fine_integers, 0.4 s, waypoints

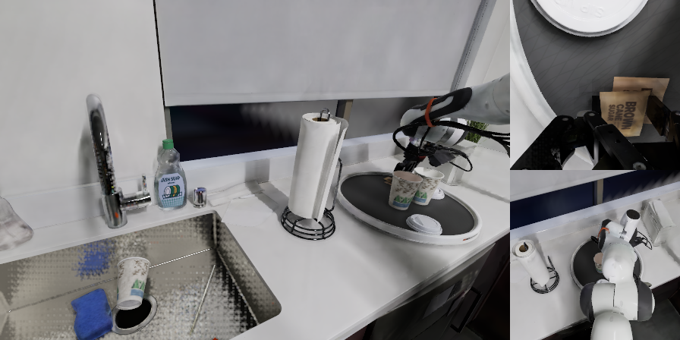R 745 -334 35, 24 6 -97, -23 97 0, 47. Camera 125 554 450, 85 -35 -40, -37 -93 5
74523,-33403,3453,-3296,28779,415,4671

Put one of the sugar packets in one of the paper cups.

71369,-32277,13555,-7937,31161,-2224,4691
